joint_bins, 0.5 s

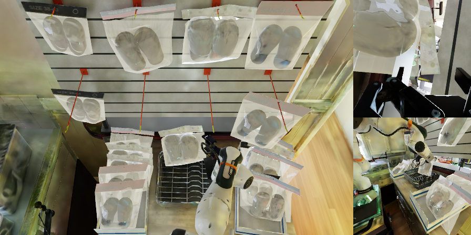R joints -38 11 18 -114 90 133 -31, 708 -126 313, 79 51 -34, 27 21 94, 77. Camera -16 2 1504, 59 2 -80, 3 -100 0

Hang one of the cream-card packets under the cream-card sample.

125 128 131 128 127 128 128 233
